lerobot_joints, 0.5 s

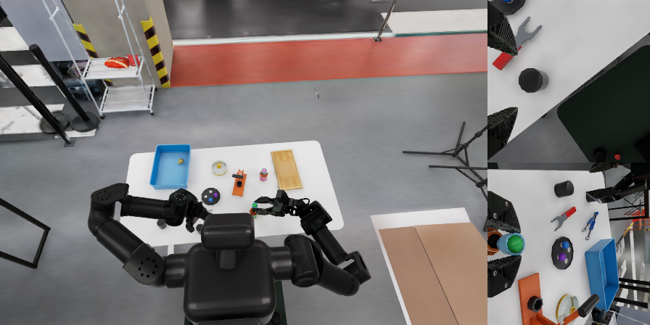R joints 12 -46 7 -119 -20 19 48, 374 -127 121, 31 82 -48, 94 -35 0, 29. L joints -99 51 -123 -141 4 52 -57, 300 161 105, 0 0 -100, -81 59 0, 67. Camera -188 -29 1405, 54 -4 -84, -6 -100 1
{"right_j1.pos": 11.9, "right_j2.pos": -46.3, "right_j3.pos": 7.1, "right_j4.pos": -118.5, "right_j5.pos": -19.9, "right_j6.pos": 18.5, "right_j7.pos": 47.5, "right_grip.pos": 31, "left_j1.pos": -99.3, "left_j2.pos": 51.0, "left_j3.pos": -123.3, "left_j4.pos": -140.5, "left_j5.pos": 4.4, "left_j6.pos": 51.7, "left_j7.pos": -56.9, "left_grip.pos": 71}

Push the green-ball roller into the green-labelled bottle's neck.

{"right_j1.pos": 12.5, "right_j2.pos": -46.3, "right_j3.pos": 7.8, "right_j4.pos": -117.5, "right_j5.pos": -18.9, "right_j6.pos": 17.2, "right_j7.pos": 47.4, "right_grip.pos": 0, "left_j1.pos": -99.3, "left_j2.pos": 51.0, "left_j3.pos": -123.3, "left_j4.pos": -140.5, "left_j5.pos": 4.4, "left_j6.pos": 51.7, "left_j7.pos": -56.9, "left_grip.pos": 72}
